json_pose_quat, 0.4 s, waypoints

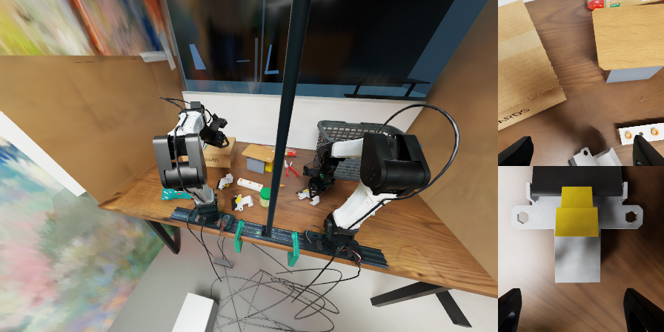R 225 -218 79, 0 0 -100, 69 -72 0, 72. L 295 287 258, 66 -23 -72, -33 -94 0, 70. Camera -296 9 621, 76 17 -63, 22 -98 0
{"right": {"position": [0.225, -0.218, 0.079], "rotation": [0.001, 0.928, 0.374, -0.001], "gripper": 0.072}, "left": {"position": [0.295, 0.287, 0.258], "rotation": [0.063, 0.913, -0.155, 0.372], "gripper": 0.070}}

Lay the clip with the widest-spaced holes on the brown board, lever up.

{"right": {"position": [0.216, -0.223, 0.052], "rotation": [-0.002, 0.926, 0.377, -0.018]}, "left": {"position": [0.294, 0.287, 0.258], "rotation": [0.062, 0.913, -0.151, 0.374]}}
